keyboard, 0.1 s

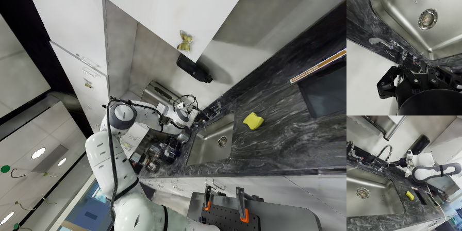R -89 304 967, 18 77 61, -98 18 5, 58. Camera 477, -19 13 97, 55 84 0

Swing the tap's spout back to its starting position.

> a8 r4 w3 i2 e2 j2
